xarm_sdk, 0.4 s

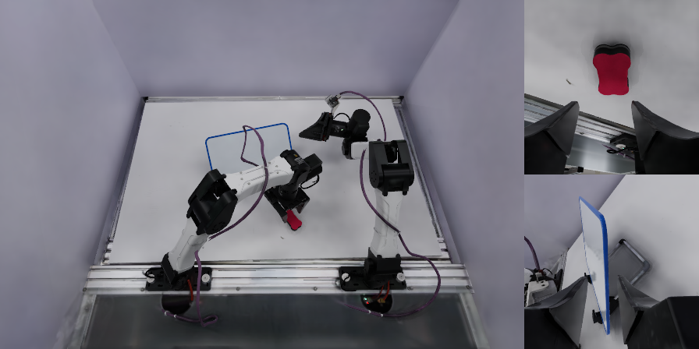R 477 -107 134, 20 98 3, 65 -11 -75, 34. L 196 -53 65, -4 5 -100, 57 -82 -6, 58. Camera -159 42 959, 49 0 -87, 0 -100 0
right.set_servo_cartesian([476.9, -107.4, 134.2, -87.9, -41.2, -12.9])
right.set_gripper_position(333)
left.set_servo_cartesian([196.3, -52.8, 65.0, -176.5, 0.3, 34.6])
left.set_gripper_position(567)

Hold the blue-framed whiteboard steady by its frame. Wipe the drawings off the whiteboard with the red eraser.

right.set_servo_cartesian([468.5, -119.1, 139.3, -88.1, -40.2, -12.0])
right.set_gripper_position(347)
left.set_servo_cartesian([198.5, -56.8, 93.5, -179.0, 0.3, 34.6])
left.set_gripper_position(574)
